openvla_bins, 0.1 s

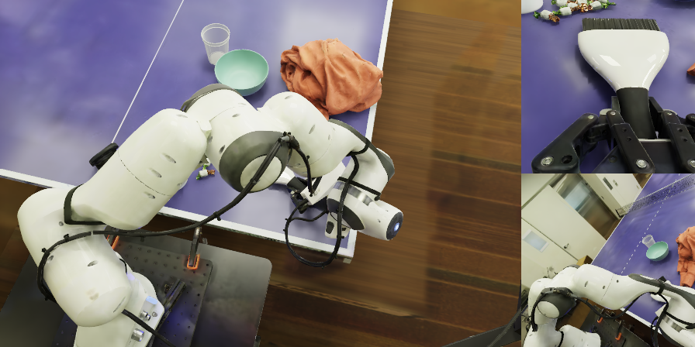R 98 34 1285, -60 -25 76, 70 -63 34, 36. Camera 1148, 0 -50 -87

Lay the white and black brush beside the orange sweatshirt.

128 128 129 128 128 128 1
